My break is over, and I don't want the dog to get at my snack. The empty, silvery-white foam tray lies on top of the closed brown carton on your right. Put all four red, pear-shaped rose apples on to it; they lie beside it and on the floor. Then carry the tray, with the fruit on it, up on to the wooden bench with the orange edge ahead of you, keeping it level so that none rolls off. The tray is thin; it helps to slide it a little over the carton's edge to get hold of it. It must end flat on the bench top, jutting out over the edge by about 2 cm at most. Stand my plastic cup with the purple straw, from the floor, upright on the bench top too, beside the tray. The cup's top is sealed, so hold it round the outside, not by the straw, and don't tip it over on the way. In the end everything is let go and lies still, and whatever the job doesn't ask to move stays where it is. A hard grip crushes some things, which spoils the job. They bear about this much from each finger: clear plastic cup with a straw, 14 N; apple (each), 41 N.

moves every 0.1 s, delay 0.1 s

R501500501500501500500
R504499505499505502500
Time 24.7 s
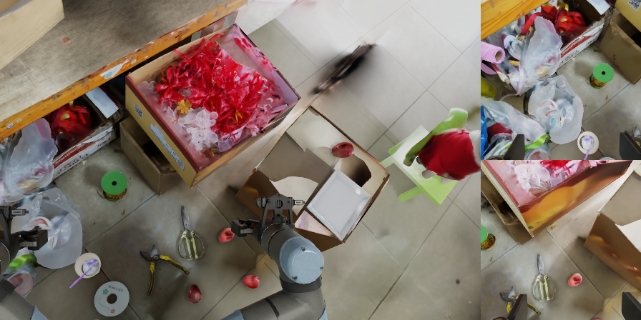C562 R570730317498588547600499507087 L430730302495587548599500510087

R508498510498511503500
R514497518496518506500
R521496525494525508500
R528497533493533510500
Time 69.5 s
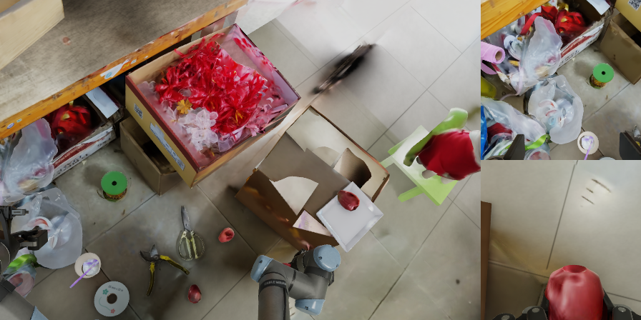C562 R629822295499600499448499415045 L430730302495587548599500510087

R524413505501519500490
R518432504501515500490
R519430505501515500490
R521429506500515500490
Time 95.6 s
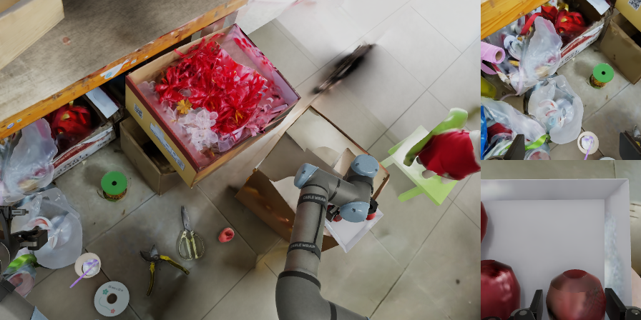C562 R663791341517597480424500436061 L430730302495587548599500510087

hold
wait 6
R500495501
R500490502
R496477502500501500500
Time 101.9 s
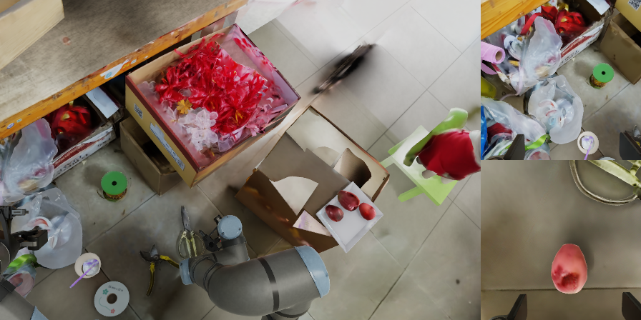C562 R580857334520597516435501576088 L430730302495587548599500510087

R498508498
R500504499
R500502500
hold
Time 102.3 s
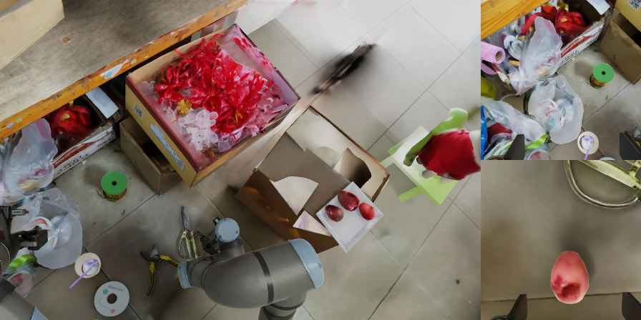C562 R579860334520597516437500578088 L430730302495587548599500510087

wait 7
R503504501
R505509503
R507514504
R508518505
R509520505501499500500
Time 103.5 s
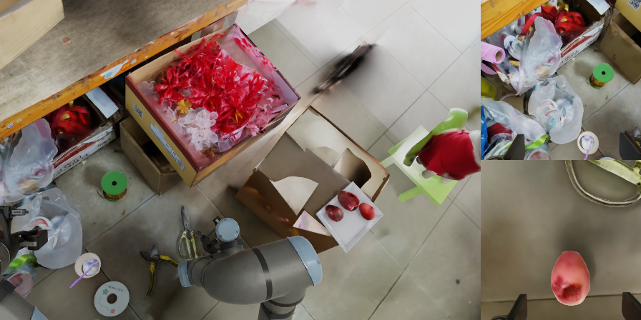C562 R580861334520597516437500578088 L430730302495587548599500510087

R508520505
R508521505
R507522505
R507522505
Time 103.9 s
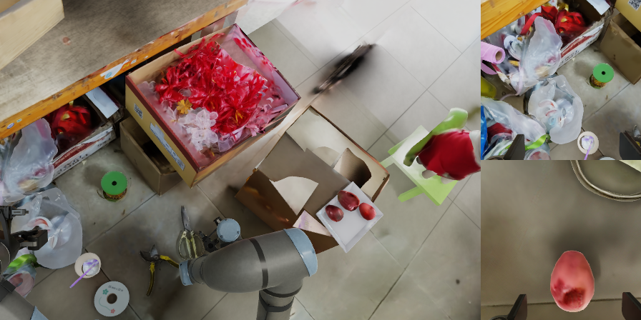C562 R582866336520596517437500577088 L430730302495587548599500510087

R506522504
R505522504
R505522504
R504517503
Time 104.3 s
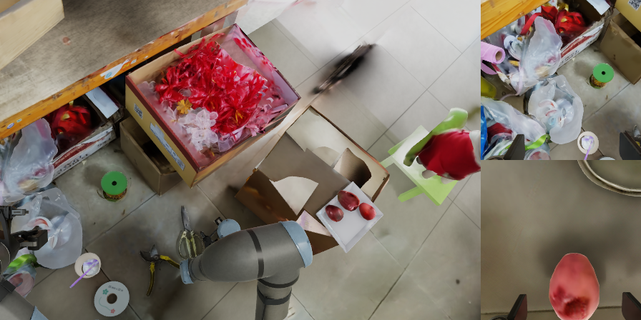C562 R584871337520596517437500577088 L430730302495587548599500510087

R503513502
R501508501500500500460
R501505501500500500460
R500502500500500500460
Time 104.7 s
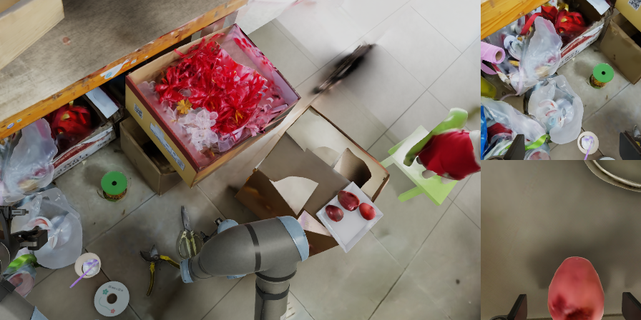C562 R584875337520596517437500577088 L430730302495587548599500510087

hold
R500501500500500501460
R500500500500500501460
R500500500500500501460
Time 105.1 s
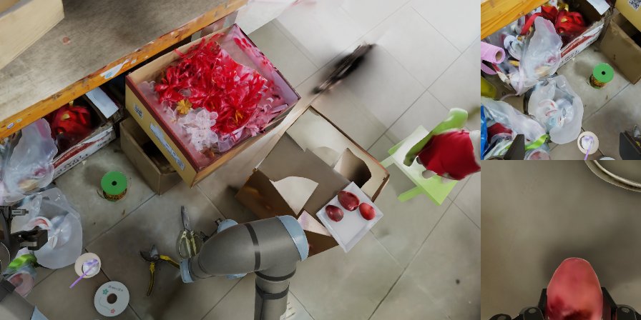C562 R584876338520596517436500577049 L430730302495587548599500510087

R500500500500500500460
R500500500500500500460
R500500500500500500460
R500500500500500500460
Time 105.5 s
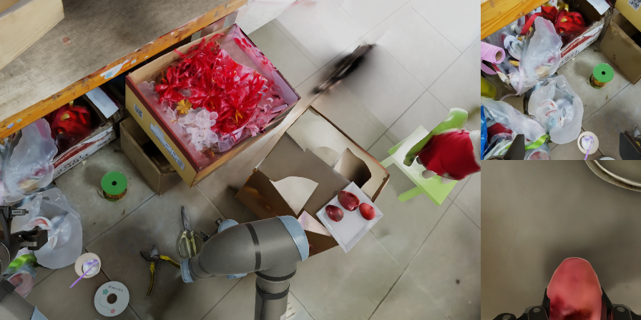C562 R585876338520597517436500577044 L430730302495587548599500510087

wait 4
R500494500
R500488500
R501472499500499500490
R502457498500498500490
R507444494500493500490
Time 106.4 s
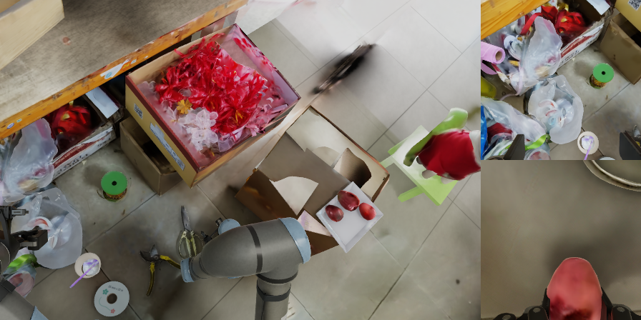C562 R585873338520597517436500577044 L430730302495587548599500510087

R512436490500488500490
R520434483500481500490
R526435477500476500490
R531436473500472500490
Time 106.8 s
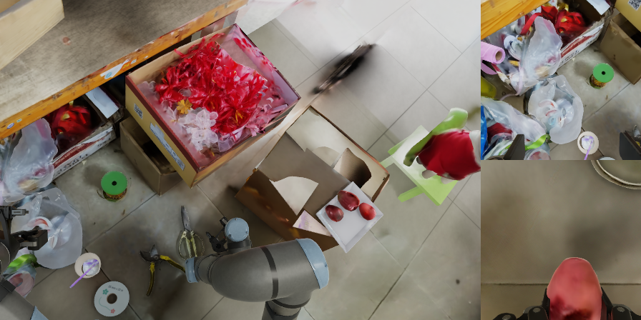C562 R586861336519597518431500573044 L430730302495587548599500510087

R534438470500469500490
R535439469500468500490
R535440468500467500490
R536440468500466500490
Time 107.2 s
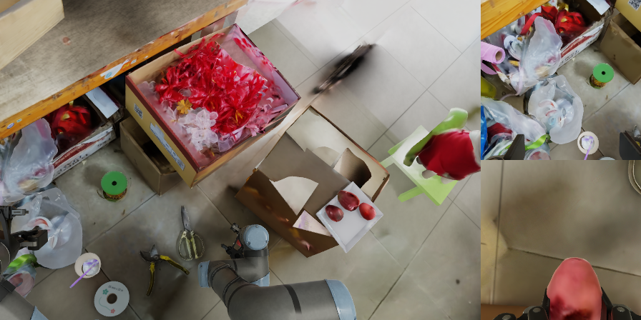C562 R594845330514597522416500555044 L430730302495587548599500510087

R536440468500466500490
R536440468501466500490
R536440468501466500490
R536439469501466500490
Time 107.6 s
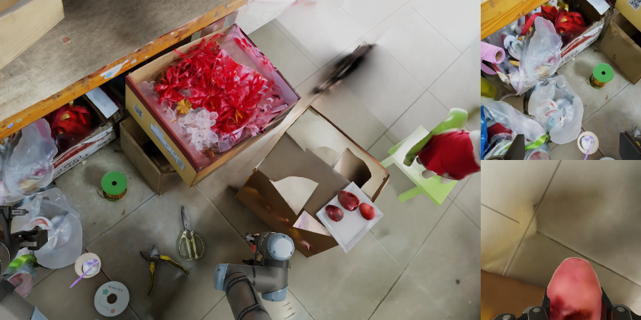C562 R604829322506597525403500526044 L430730302495587548599500510087

R536439468501466500490
R536439468501467500490
R536438468501467500490
R536438468501467500490
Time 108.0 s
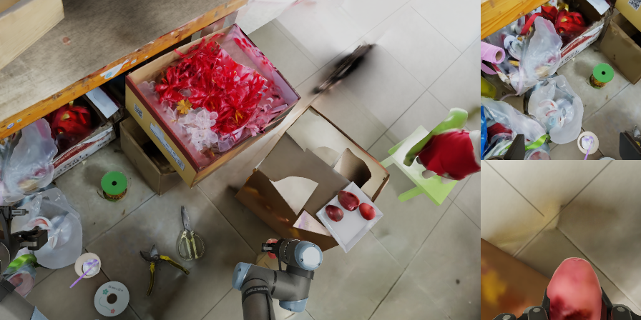C562 R613815315499597526400499497044 L430730302495587548599500510087

R536438468500466500490
R535438468500466500490
R535438468500466500490
R536438469501467500490
